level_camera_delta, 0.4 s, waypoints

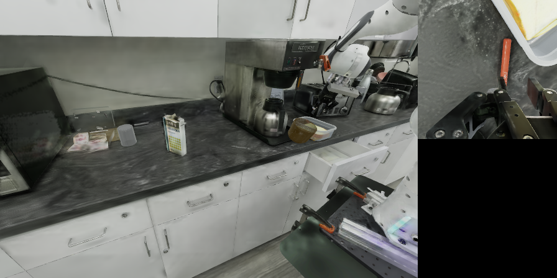R 614 333 910, -20 97 13, -95 -22 20, 32. Camera 619, 0 48 88, 100 1 0

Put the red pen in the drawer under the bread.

R502523507496497499501
